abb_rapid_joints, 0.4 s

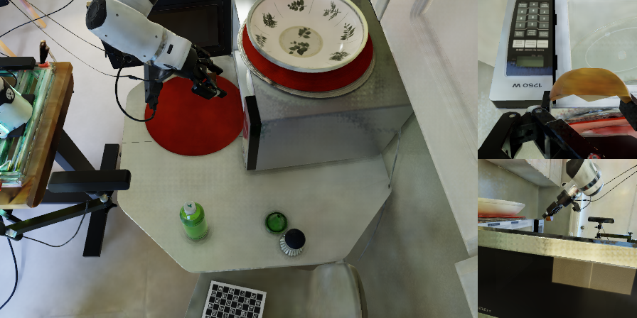R joints -11 14 4 -115 52 169 -63, 725 -116 325, 68 9 -73, -11 99 1, 73. Camera 735 -716 1018, 3 47 -88, 100 -4 1
MoveAbsJ [-11.2,14.1,4.1,-115.5,52.4,168.7,-62.7], vmax, fine, tool0;
g_MoveTo 73.3;

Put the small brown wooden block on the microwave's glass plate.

MoveAbsJ [-6.7,19.1,9.9,-119.3,55.1,179.5,-62.0], vmax, fine, tool0;
g_MoveTo 32.9;
